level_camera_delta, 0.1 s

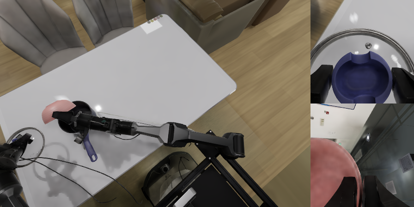R -367 530 145, -92 -37 15, 33 -92 -22, 5. L -558 611 36, -55 75 37, 56 0 83, 58. Camera 779, 1 94 34, 100 -1 0

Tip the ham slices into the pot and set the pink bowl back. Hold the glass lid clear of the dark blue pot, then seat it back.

R498508501499500498495 L500500500500500500459
